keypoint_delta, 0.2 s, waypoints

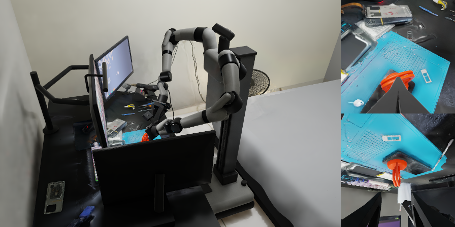R -84 944 1344, -33 75 -57, 87 0 -49, 37. L -131 945 1211, -58 53 62, 67 -11 73, 0. Camera 1070, 0 56 83, 100 0 0

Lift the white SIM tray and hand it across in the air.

R510507484483503525481503506 L500500500501501500501502500
